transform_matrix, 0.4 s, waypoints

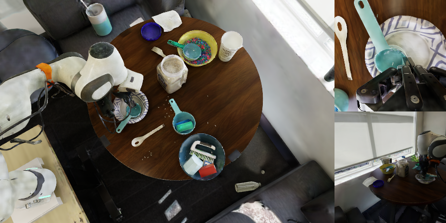R 547 34 39, 0 -17 -99, -2 99 -17, 5. Camera 504 -317 968, 16 25 -96, 84 -54 0
matrix: -1.000 -0.018 -0.004 0.547 -0.017 0.986 -0.165 0.034 0.007 -0.165 -0.986 0.039; gripper: 0.005

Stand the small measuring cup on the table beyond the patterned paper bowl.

matrix: -0.968 -0.245 0.051 0.585 -0.249 0.965 -0.088 0.049 -0.027 -0.097 -0.995 0.093; gripper: 0.000
